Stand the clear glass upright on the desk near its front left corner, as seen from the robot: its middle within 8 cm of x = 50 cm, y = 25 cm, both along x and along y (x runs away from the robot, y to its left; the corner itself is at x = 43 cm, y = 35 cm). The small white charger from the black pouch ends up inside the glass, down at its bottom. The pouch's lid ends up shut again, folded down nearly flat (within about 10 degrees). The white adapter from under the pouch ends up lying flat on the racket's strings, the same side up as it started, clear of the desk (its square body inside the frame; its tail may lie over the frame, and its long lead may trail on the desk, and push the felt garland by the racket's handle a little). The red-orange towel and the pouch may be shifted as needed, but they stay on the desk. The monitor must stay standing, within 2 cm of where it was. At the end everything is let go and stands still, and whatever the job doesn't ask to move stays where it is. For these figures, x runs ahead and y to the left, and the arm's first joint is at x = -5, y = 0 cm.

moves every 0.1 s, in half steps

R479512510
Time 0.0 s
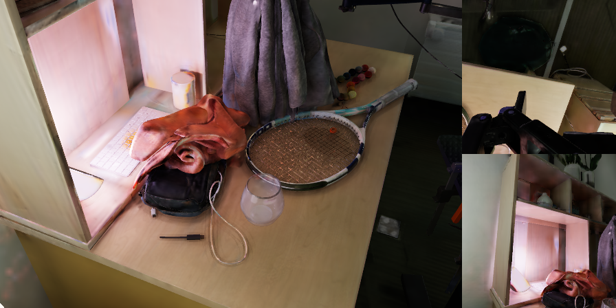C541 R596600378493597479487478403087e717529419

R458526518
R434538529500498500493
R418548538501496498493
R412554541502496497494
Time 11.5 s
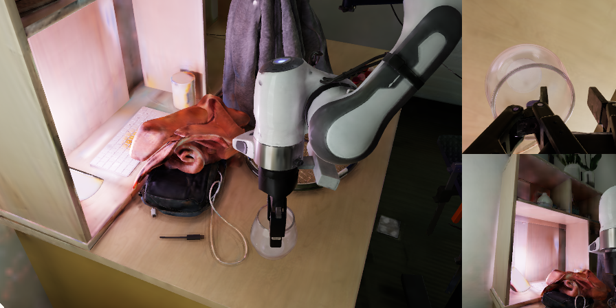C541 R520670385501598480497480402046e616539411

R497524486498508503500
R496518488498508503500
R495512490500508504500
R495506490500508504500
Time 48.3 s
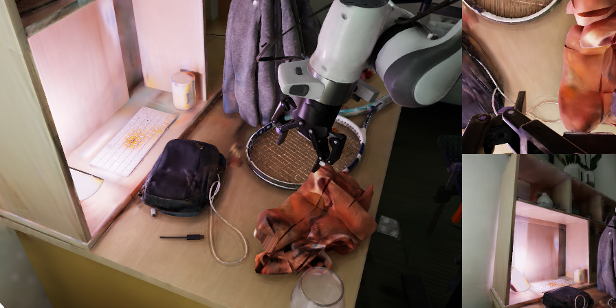C541 R531645414481598507572519433087e644521417

R414518537515450514500
R414520537515448514500
R414520537516448515500
R413524535515448517500
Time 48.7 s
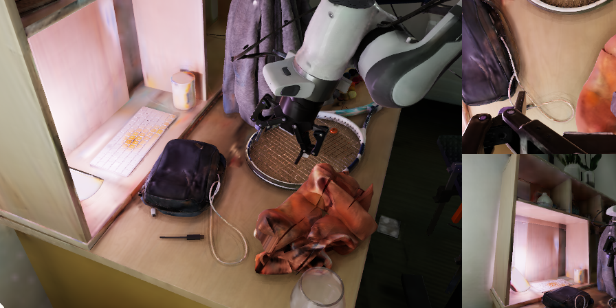C541 R520645420473596508586528458087e637524419

R416526531515450517500
R416532527512454518500
R417538522514458519500
R412550519512472526500
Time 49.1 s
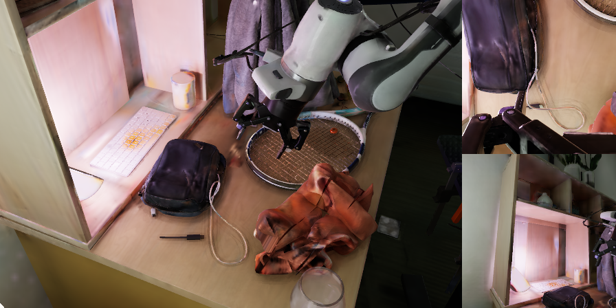C541 R510648426464593508591536479087e631528421

R405560518510482533500
R421558511506490528500
R430560505504496527500
R436554497503498525500
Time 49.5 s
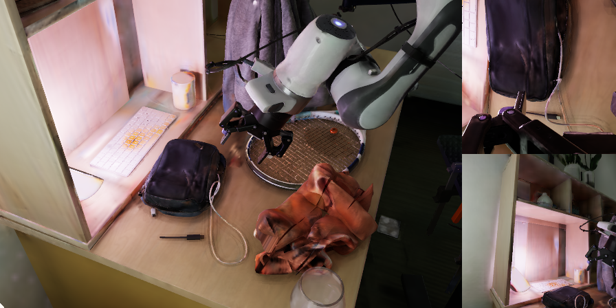C541 R501655430453588509587548486087e622534421

R439548492503500525500
R444544490502500523500
R457534489501500517500
R462530490500498514500
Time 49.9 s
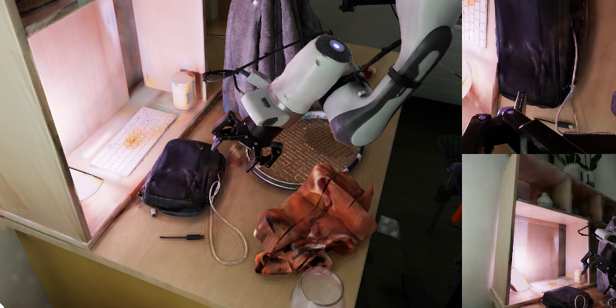C541 R496660430447584511583554486087e616539417

R465524492500498514500
R468522494500500514500
R471522493500500514500
R472524489500500514500
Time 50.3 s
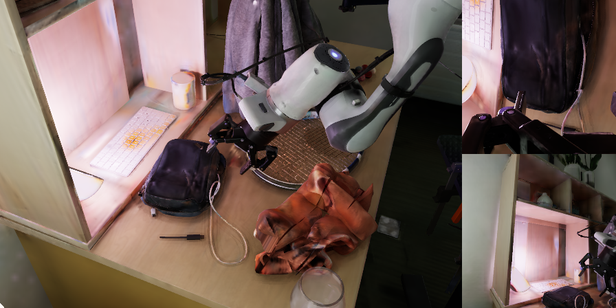C541 R493662431443582512581558487087e612543414

R473522487499498513500
R474522488499498513500
R479516489497500512500
R482512491496500509500
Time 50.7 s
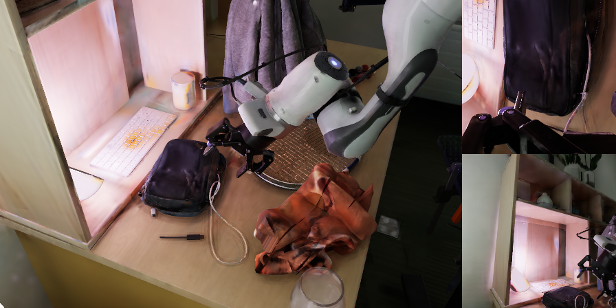C541 R491664431441580512579560488087e610545412

R486508489497500508500
R487506487497500508500
R489506488497500508500
R490506486496500507500
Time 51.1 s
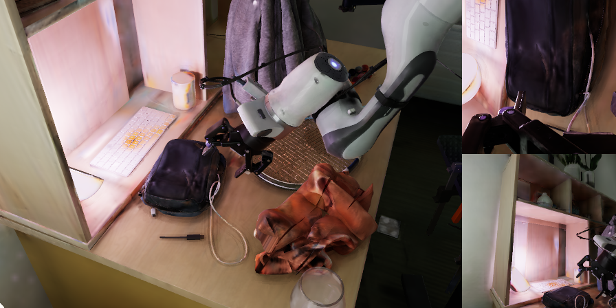C541 R490664431440579512578561488087e610546412

R493508488497500505500
R494506494
R497504498
hold
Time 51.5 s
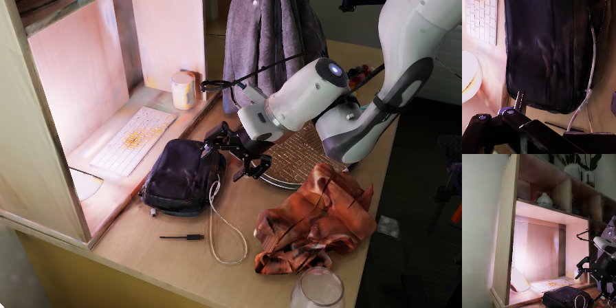C541 R489665429438578511577563487087e609547411

hold
hold
hold
hold
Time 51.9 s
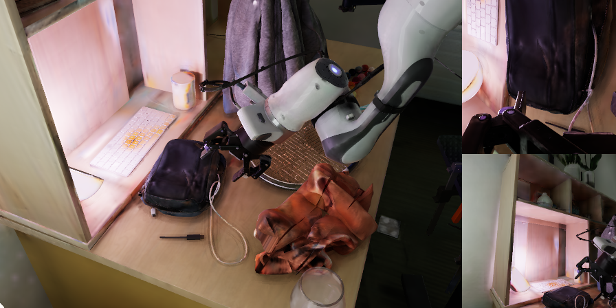C541 R489665429438578511577563487087e608548410

hold
hold
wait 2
R492512505501502510500
R483528508504504519500
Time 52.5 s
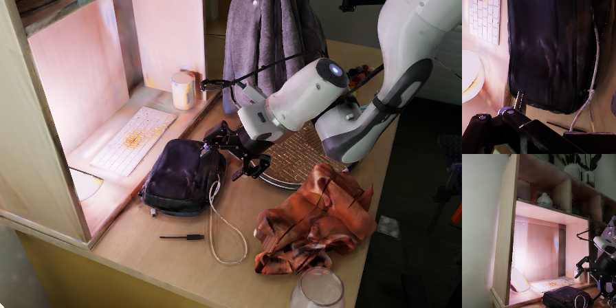C541 R488665430436576511575565487087e608549409

R476544508505506525500
R473560504507506526500
R470556502504504519500
R465544506504502512500
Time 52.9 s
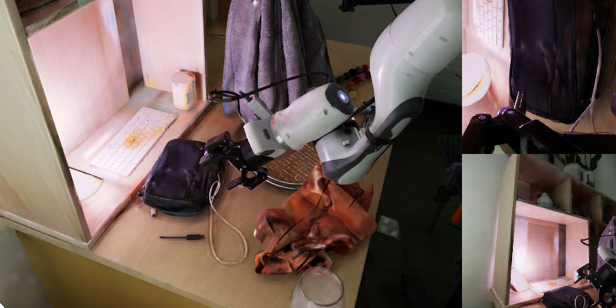C541 R487672430429569514568572487087e603559400

R462530511502502508500
R460520517501502506500
R463520517
R465524518
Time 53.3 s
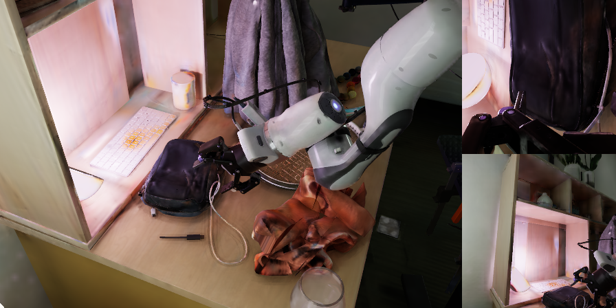C541 R482674431428568514567574488087e600564399

R467528514
R471530512
R474532512
R478536512
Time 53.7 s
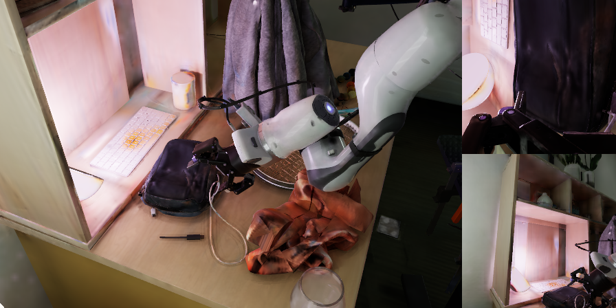C541 R479675431427567514566574489087e599567400

R479538515
R479538515
R483536515
R487530513
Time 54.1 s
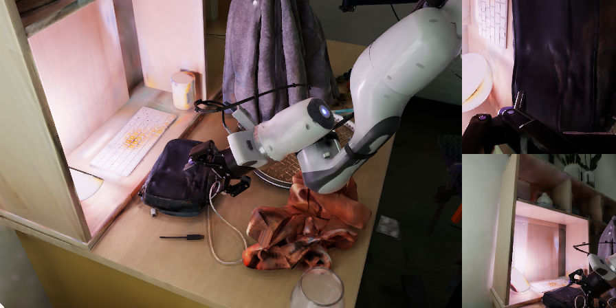C541 R477677431427567514566574489087e598569401

R491526513
R493524515
R495524516
R495524516
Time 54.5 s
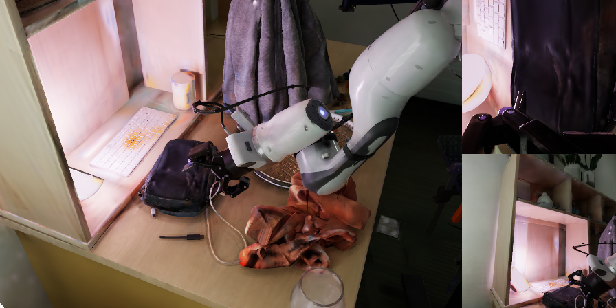C541 R477678431427567514566574488087e597570401

R494520513
R496514509
R497508505
R499504502
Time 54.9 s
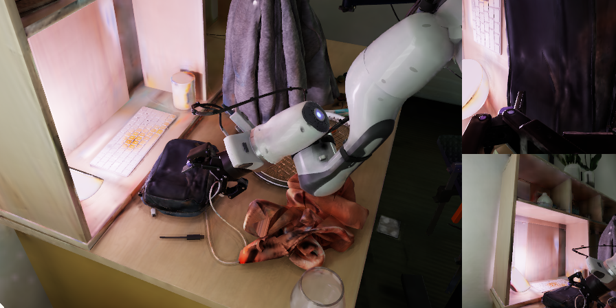C541 R476680433428567515566574487087e597572403

hold
hold
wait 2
R497500501
R492498502
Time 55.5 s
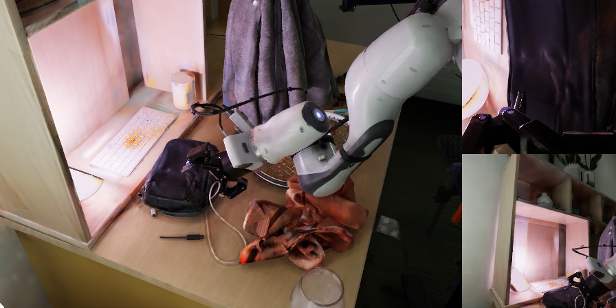C541 R476680433427567515566574487087e597572403

R488498504
R483496504
R486498503
R489498502
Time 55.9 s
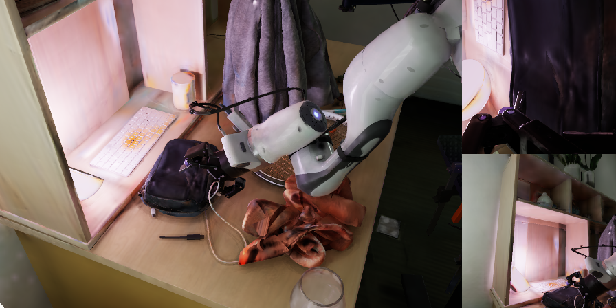C541 R474680433427567515566574487087e596572403

R490480501
R491464499
R491448499
R489432498
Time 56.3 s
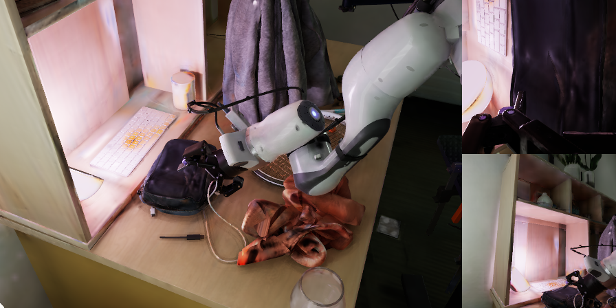C541 R473679434427567515565575487087e596572404

R484412499
R479398499
R468382501500500496500
R458374506500500493500
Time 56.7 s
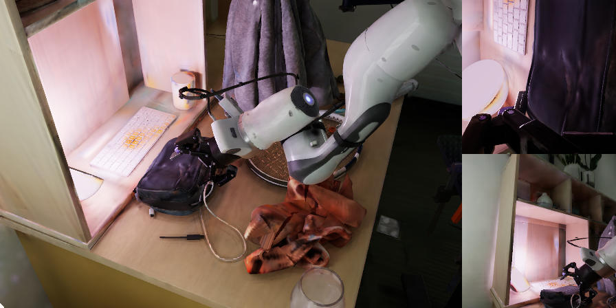C541 R469670434428567515566574487087e598567408

R445374508499498487500
R437378509498498484500
R428386513498498484500
R420396513498496484500
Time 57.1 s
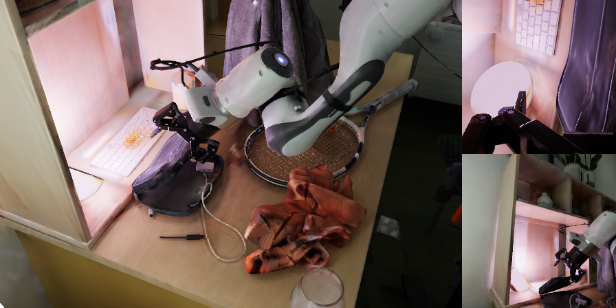C541 R459656437433573514571568484087e600561419

R435424505499496487500
R452450497501496491500
R463472491502496494500
R470486483502496494500
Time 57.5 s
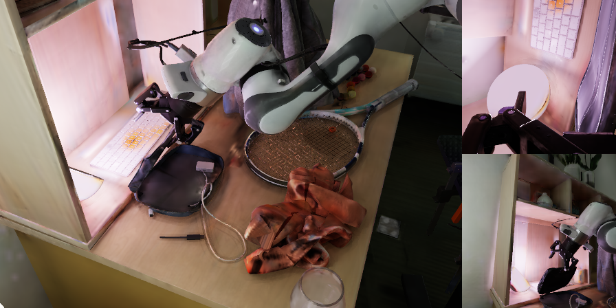C541 R452649440437576513575565484087e599563426

R473486483502496494500
R475482484
R476478485
R482480484
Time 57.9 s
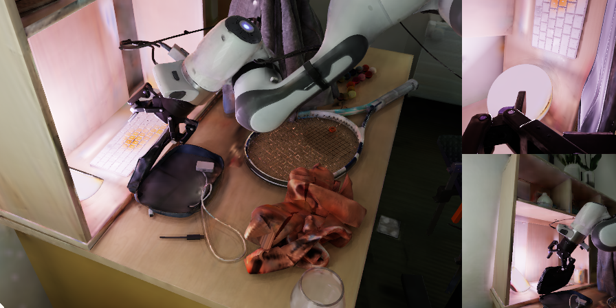C541 R450649440438577513576563484087e598565427

R488482482
R493484481
R496484481
R497482479
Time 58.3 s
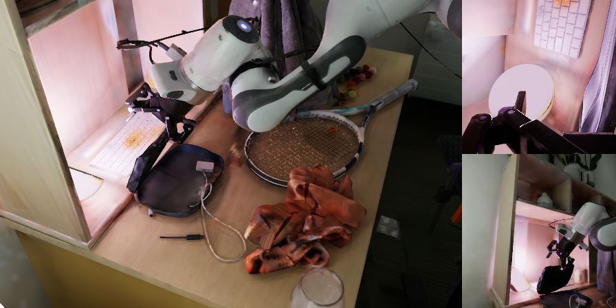C541 R448648440438577513576563484087e598567427

R497484482
R501488487
R503492492
R505496496
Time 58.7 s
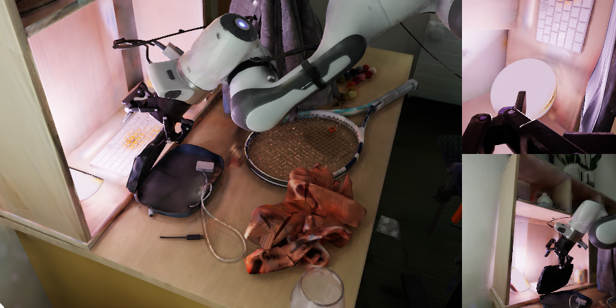C541 R448647438438577512576563485087e598567427

R506496502
R505496503
R507496504
R505498503
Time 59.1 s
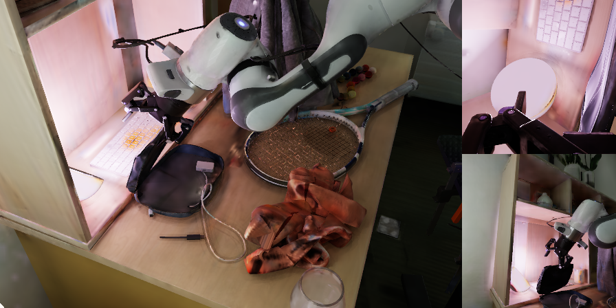C541 R448647438438578512576563485087e598566427

R505500503
R506502502
R506502502
R506502499
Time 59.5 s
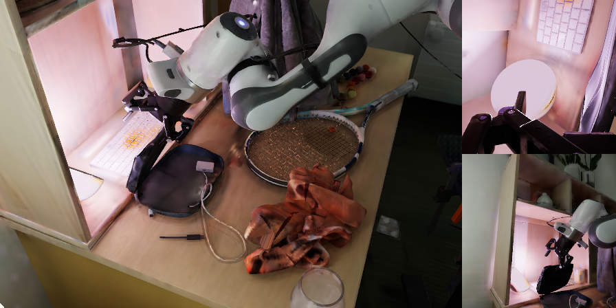C541 R448647438438578513576563485087e598566427

R504500498
hold
hold
hold
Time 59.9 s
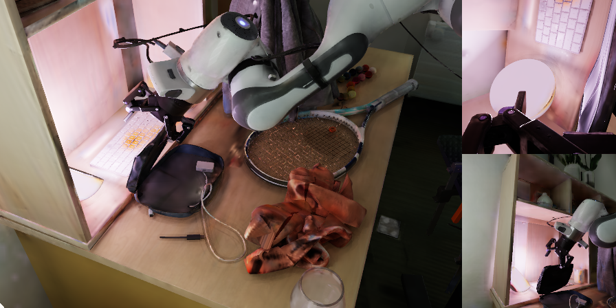C541 R448646438439578513576563486087e598566426

hold
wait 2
R520500494
R543500489
R570500481
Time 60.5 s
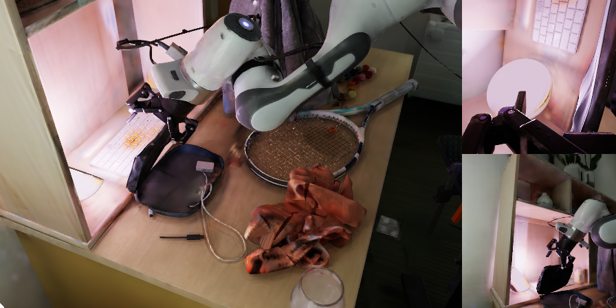C541 R451647438439578513577563486087e599563426

R587496475
R590494475
R599496476
R605500477
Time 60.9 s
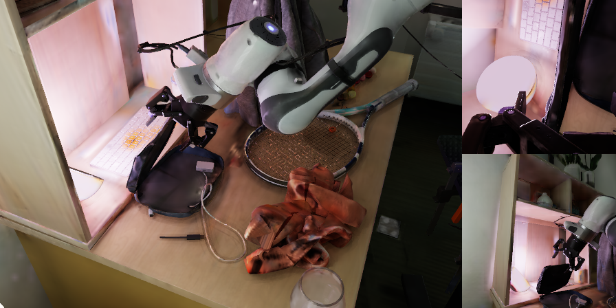C541 R462647435438578513576563486087e604553423

R603502476
R601518487495504492489
R599532495492508483489
R580532502492508483491
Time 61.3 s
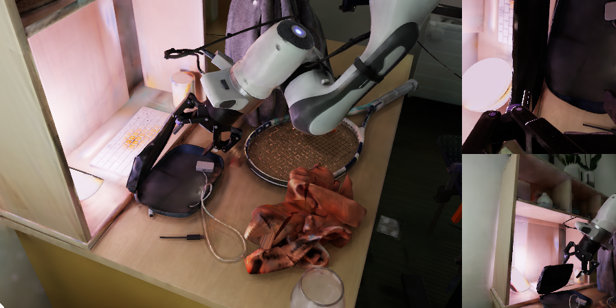C541 R476651434442581514579559484076e610546421

R572544513491512480486
R566552519489514476486
R558558521488514474488
R550556518489512476486
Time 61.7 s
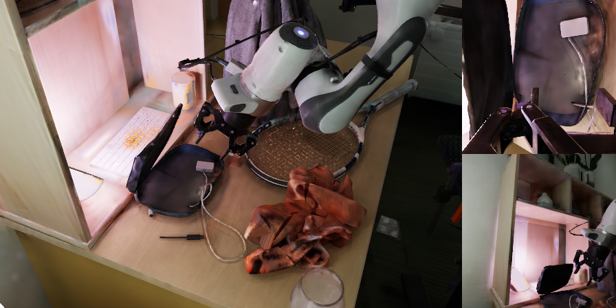C541 R486658438452586515583550477062e612543423

R541548517491510477488
R533540512493506481490
R525534506494504484500
R515528503493502488500
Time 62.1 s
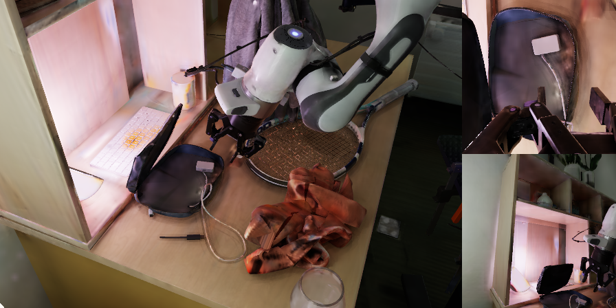C541 R493665442463592515586540469050e612543425

R510524499494502491493
R506522499494500491493
R503522499495500492495
R501520498495500492500
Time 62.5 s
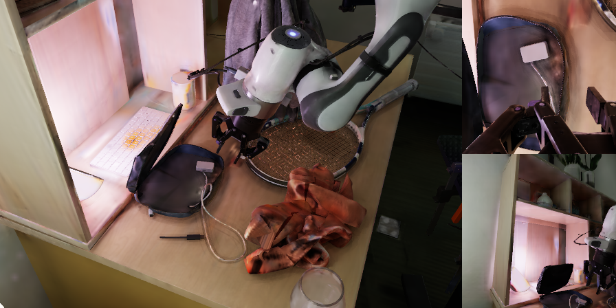C541 R496667443467593514587536467043e612543426

R501522498495498492500
R499522497494498494500
R495520497494498494500
R492516495495498497500
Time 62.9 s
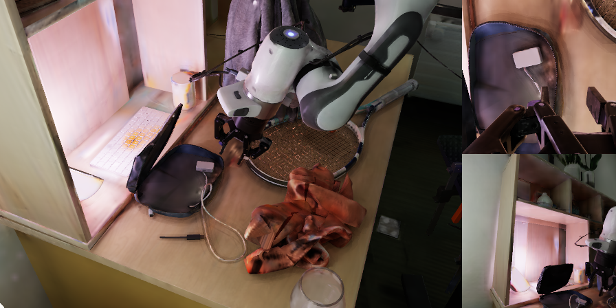C541 R498669444470594514588533465044e612543427

R488512492
R485510490
R485510490
R485510490
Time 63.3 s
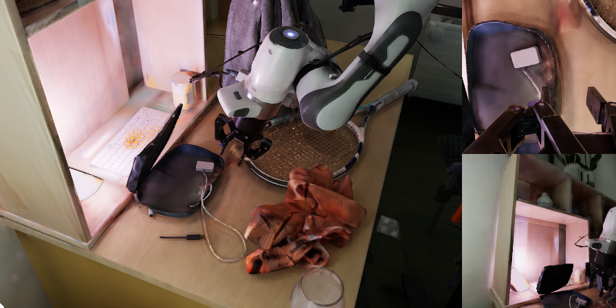C541 R498669444470594513588533465044e612544427

R484510495
R484506499
R487504501
R490502501
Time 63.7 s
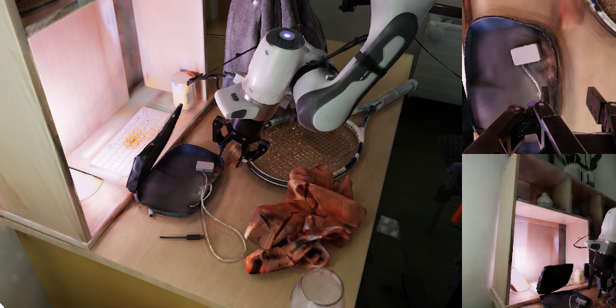C541 R497670443470595512588532466044e611545428

R496500500
hold
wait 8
R492518497500504500500
R483536494500506500500
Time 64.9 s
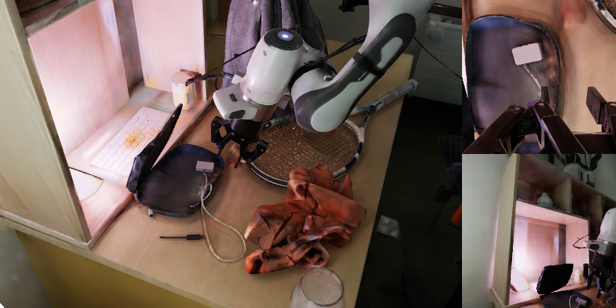C541 R496670443470595512588532466044e611546429

R475554491500510500500
R468562491502512501500
R469552497502510501500
R468544501502508504500
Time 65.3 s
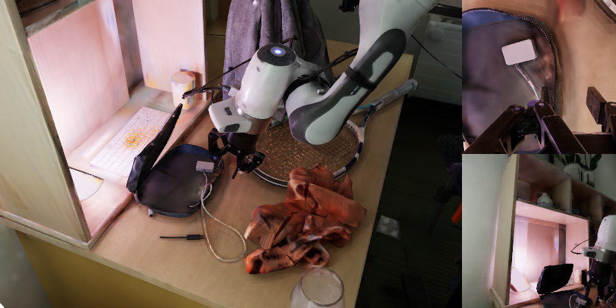C541 R494678441472595512588531464044e607551427

R471536508502506504500
R472530510502506504500
R476522508501506506500
R478520508501506506500
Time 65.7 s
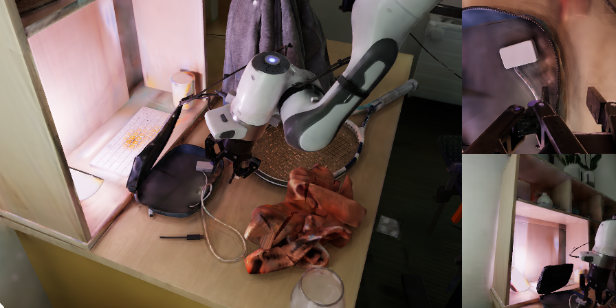C541 R493682442472595513588530463044e604554427

R480520506501504506500
R480522506501504506500
R480524506501504506500
R478524505501504506500
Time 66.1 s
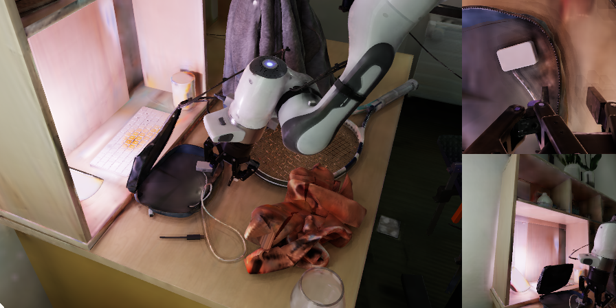C541 R492685442473595513588530463044e603556428

R480518506501504506500
R481512504501504506500
R482508505501504506500
R483504504501504506500
